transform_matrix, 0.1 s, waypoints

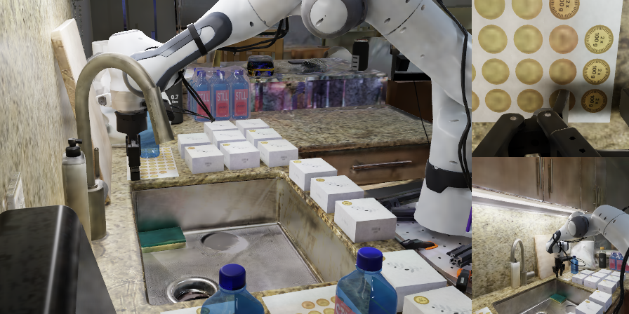R 618 -418 14, -1 0 -100, 21 98 0, 40. Camera 875 772 459, -39 -87 -32, -91 41 0
matrix: -0.978 0.206 -0.007 0.618 0.206 0.978 0.001 -0.418 0.007 -0.001 -1.000 0.014; gripper: 0.040

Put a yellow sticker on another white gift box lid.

matrix: -0.980 0.199 0.000 0.618 0.199 0.980 -0.003 -0.418 -0.001 -0.003 -1.000 0.014; gripper: 0.009
